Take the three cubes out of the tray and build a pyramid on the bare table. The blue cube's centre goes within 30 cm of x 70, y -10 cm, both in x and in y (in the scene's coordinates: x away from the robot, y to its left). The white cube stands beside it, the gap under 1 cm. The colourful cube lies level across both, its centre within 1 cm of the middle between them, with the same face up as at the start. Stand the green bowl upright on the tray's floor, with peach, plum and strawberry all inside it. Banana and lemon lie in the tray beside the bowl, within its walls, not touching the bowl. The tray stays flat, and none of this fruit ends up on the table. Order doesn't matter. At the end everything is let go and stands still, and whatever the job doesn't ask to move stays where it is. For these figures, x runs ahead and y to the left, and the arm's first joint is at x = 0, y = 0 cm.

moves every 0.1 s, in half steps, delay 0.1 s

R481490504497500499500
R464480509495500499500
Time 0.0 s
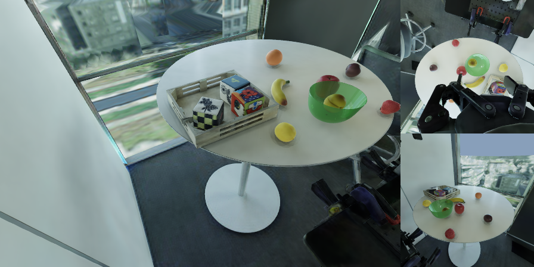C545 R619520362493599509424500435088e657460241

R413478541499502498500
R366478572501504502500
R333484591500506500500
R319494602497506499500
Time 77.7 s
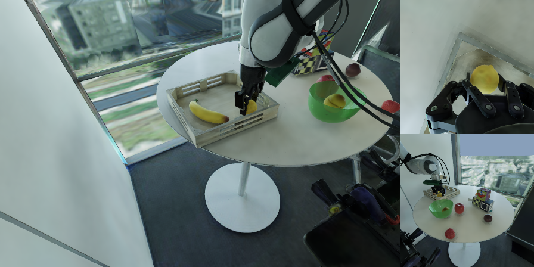C545 R533608384500600500434500425067e600471317

R508468493496500498513
R509438492
R516388491497506495460
R520344491501510495460
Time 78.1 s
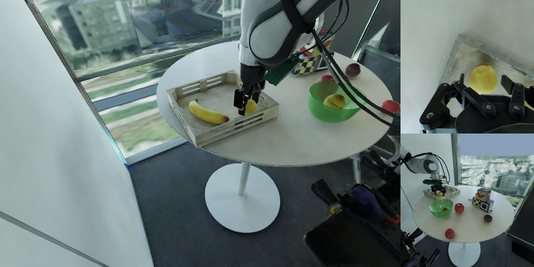C545 R533604383501600499434499425077e602469315

R561336479503520494460
R602346465507530492465
R642392458509538492474
R669434454515540494485
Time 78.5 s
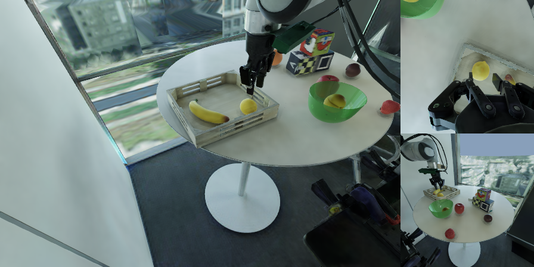C545 R540583382503600499427501432037e611460305

R685470445517540493494
R689490440516538491500
R670502442517534493500
R649508447516530496500
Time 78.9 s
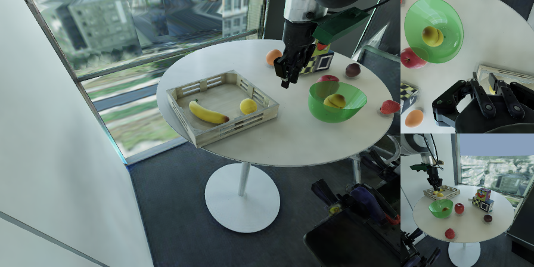C545 R566580376508600501416507446031e622453294

R610520455514524497500
R578530462510518497500
R545522474508512498500
R524512489508508498500
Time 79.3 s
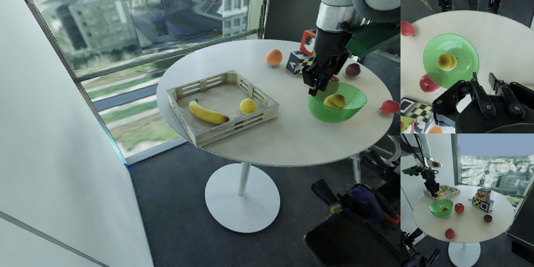C545 R579585369510599502412510454031e628451288

R513500499509504499500
R509494504509504499500
R508494507509504499500
R507494505509504499500
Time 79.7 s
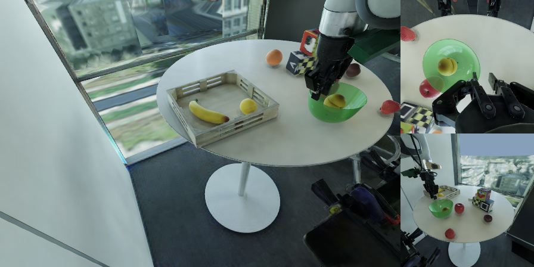C545 R579585369511599502412511455031e629451288

R508494502507502500500
R507496500
R505496497
hold
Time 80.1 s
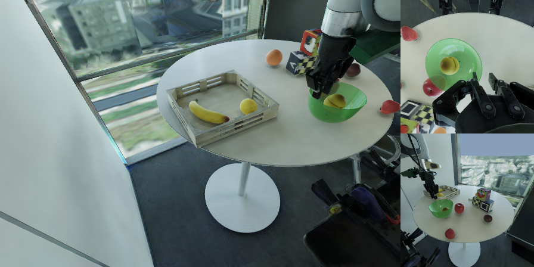C545 R581585369511599505411512456031e630451287

hold
hold
R496502500
R497502502
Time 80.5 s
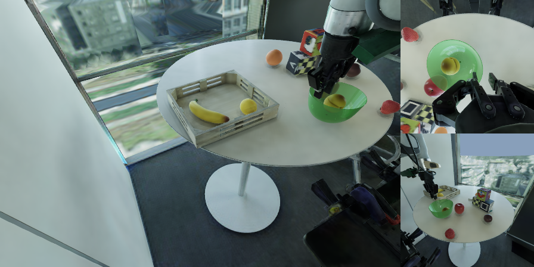C545 R581584369511599505411512456031e630451286

R497502502
hold
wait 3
R497518506503500501500
R497536511
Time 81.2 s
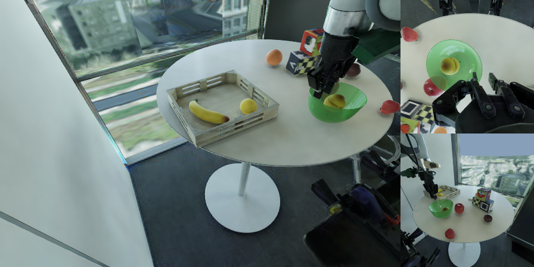C545 R581584369510599506411512456031e630451287

R498554508
R502568503
R503566501
R503558501
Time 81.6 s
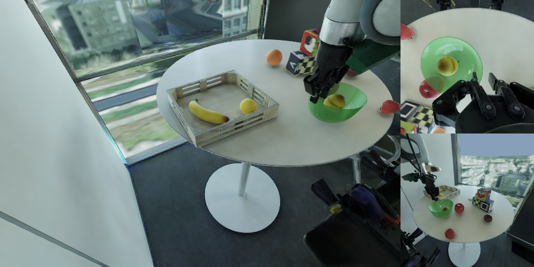C545 R580592370510599507411512456031e627452291

R504540500
R507522496499502498500
R509510495497502499468
R509502495497500499468
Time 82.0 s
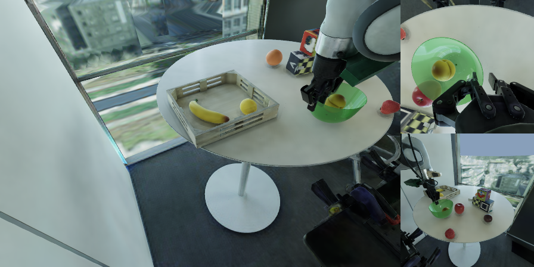C545 R580596369511599506411512456029e625453294

R509500495497500499470
R508500493497500499481
R508498493497500499491
R507498492
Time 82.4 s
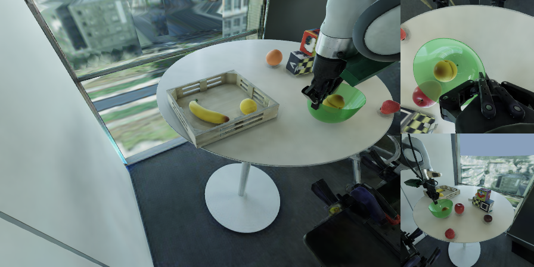C545 R580596369511599506411512456004e625453294

R510488490
R511478487494500497500
R511458487494500497496
R510442485494500497496
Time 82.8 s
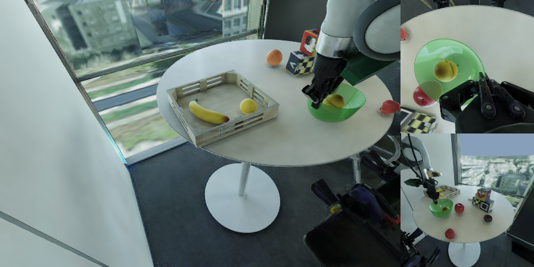C545 R581595369511599506411513456003e626452293

R504430491497500499497
R498422497499498503497
R497438495
R499456491
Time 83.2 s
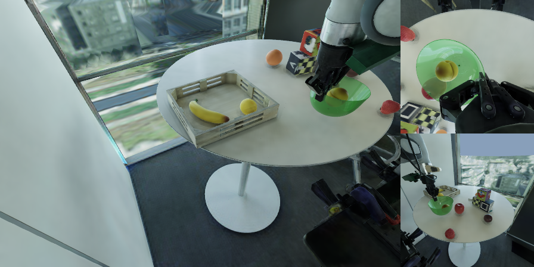C545 R581587370511599508410513457003e628451289

R500474488496498500497
R501486486493498500497
R501490486493496500497
R501490486493496500497
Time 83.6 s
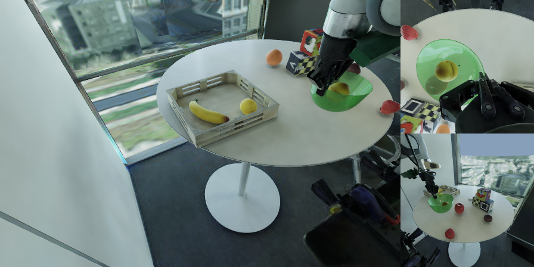C545 R581585370511599508410513458003e630451287

R500490488495496499497
R499490494
R499492498
R501496502
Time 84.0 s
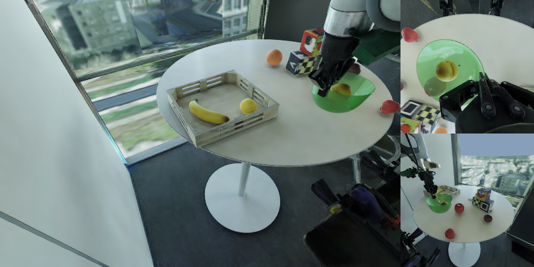C545 R581584369511599505411512456003e631450286

hold
R502502503
R502502503
R502502503
R502502503
hold
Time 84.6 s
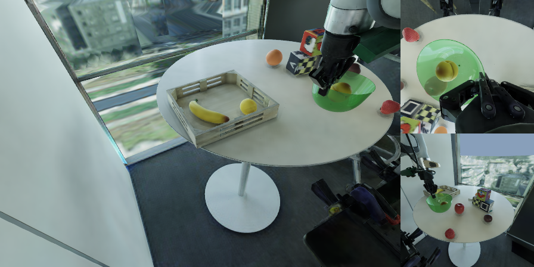C545 R581584369511599505411512456003e631450286

hold
hold
hold
R486482503499500498497
R473464506496502498497
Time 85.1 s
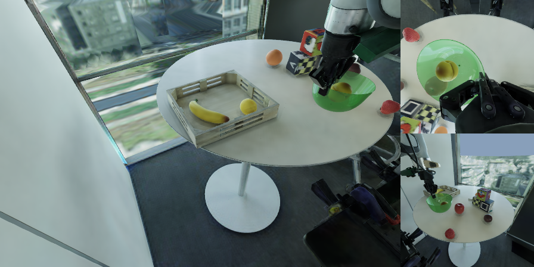C545 R581583369512599505411513456003e630450286

R440456520
R410456536499502498497
R388468546
R375486551
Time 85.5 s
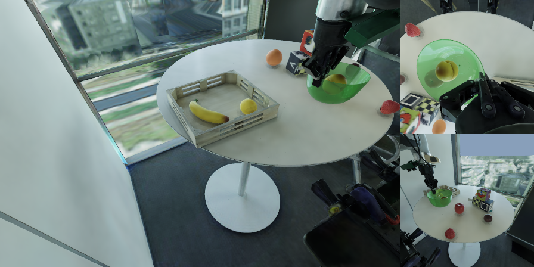C545 R572575372511599505412513454003e628451288

R369502557500504496497
R368512559499506494497
R367516562499506494497
R367516565499508494497
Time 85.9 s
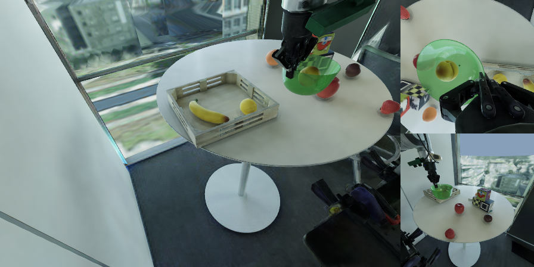C545 R554574379512599505413513453003e619455296

R368516567501508495497
R368514567501508495497
R368514567503508494497
R369514568503506494497
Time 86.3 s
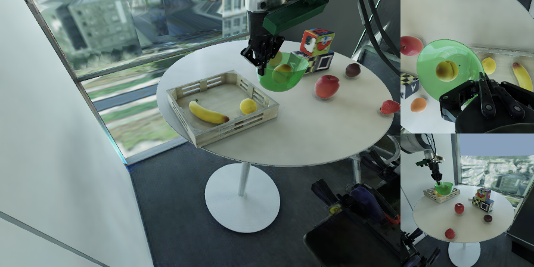C545 R536574387513599504413513453003e608462307

R367518569503506494497
R366520572505506493497
R366530572505508493497
R367536574508508493497
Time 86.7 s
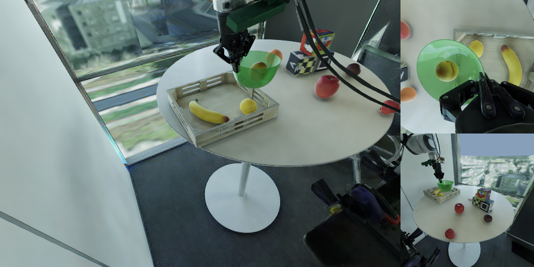C545 R518575394514599503413514453003e596473315

R382558568508506493497
R395574562508506493497
R422584556511506496497
R440586553516506500497
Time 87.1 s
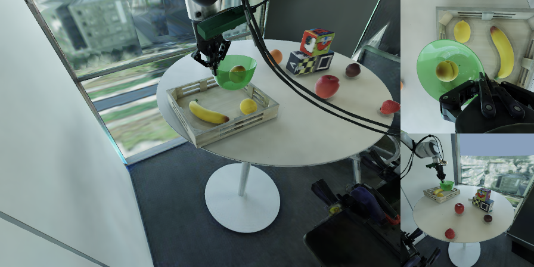C545 R504582400514599503413513453003e586488322

R463570540516506500497
R475552533516506500497
R485536522512504498497
R493530516511504496497
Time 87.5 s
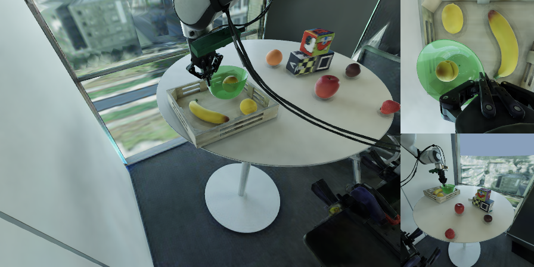C545 R501592403513599503412513454003e582497325

R495522515511504496497
R495516515511504496497
R493510516512504498497
R491508517512504498497
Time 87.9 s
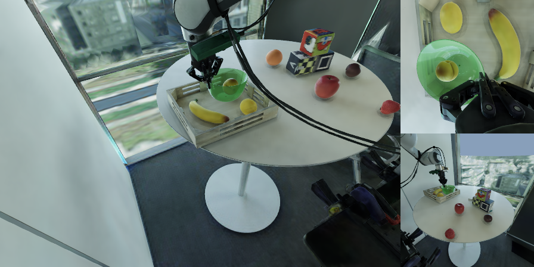C545 R501593403514599502412513454003e582498326

R493510516512504498497
R493510516512504498497
R492508514512504498497
R492506509508502498497
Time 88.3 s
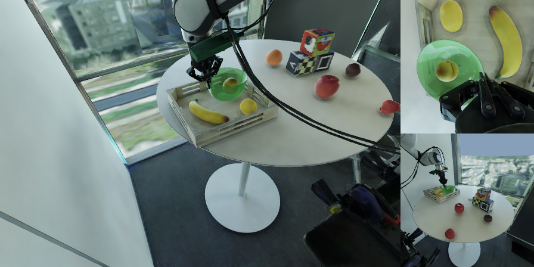C545 R500594404515599506412516456003e581499325

R494504506
R499502505
R500500504
R504500502
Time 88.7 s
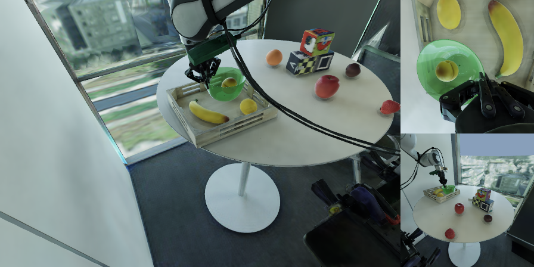C545 R500595405516598508412517456003e580499325

hold
hold
hold
R502500499498500501527
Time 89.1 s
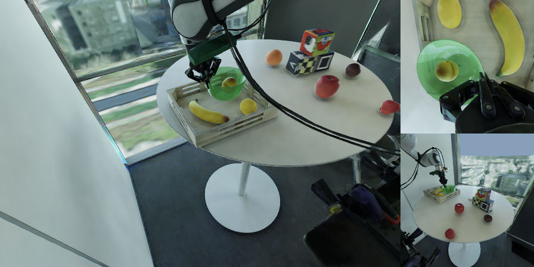C545 R500595405516598508412518457003e580500325

R500500500498500501527
R501500497498500501526
R502498496497500499516
R505472493497500499507
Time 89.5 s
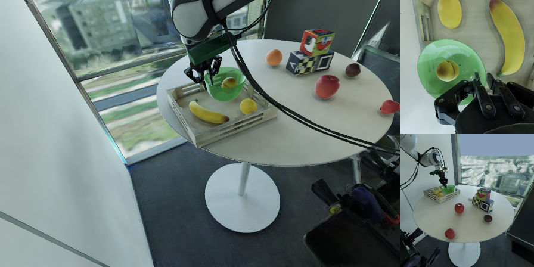C545 R500594405515598508412517457030e580499325

R507444489496500498500
R529408495495500499540
R555380499496500500540
R598386513498498504540
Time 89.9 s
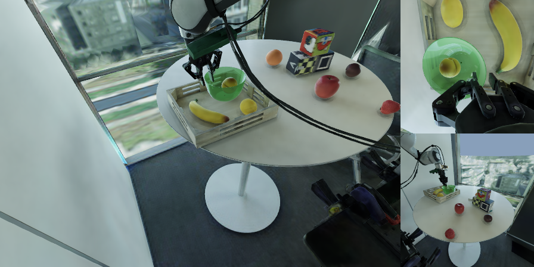C545 R500586407515599509411517458041e583495325

R635408519497496506537
R670444515494496506527
R687470508491496505518
R692490498491496505508
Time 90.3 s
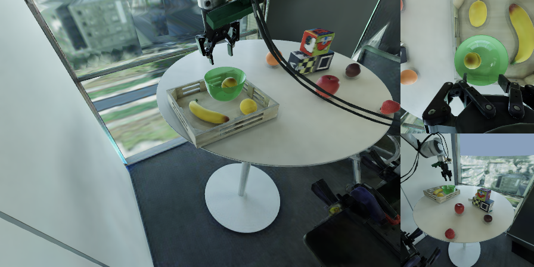C545 R519574416512599510410516459078e593483324

R690498493491496505500
R685500489492496507500
R680498489493494508500
R679496490493494508500
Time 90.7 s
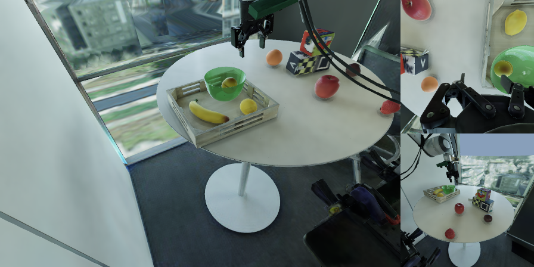C545 R546575422512599509410514458078e605473322

R677494491493496508500
R676494494493496508500
R671494497494496510500
R669496498494496510500
